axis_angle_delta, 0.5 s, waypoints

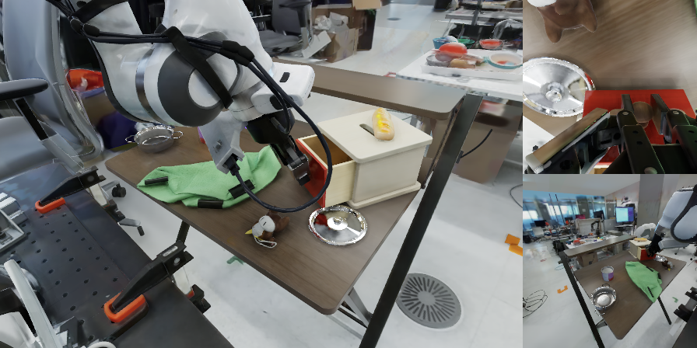R 629 -73 55, 37 -14 -92, 38 92 1, 23. Camera 275 -385 393, 53 62 -58, 73 -68 -6

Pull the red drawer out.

position: -3.0 1.2 0.1; rotation: -0.38 0.63 -0.67 1.2; gripper: 0.0
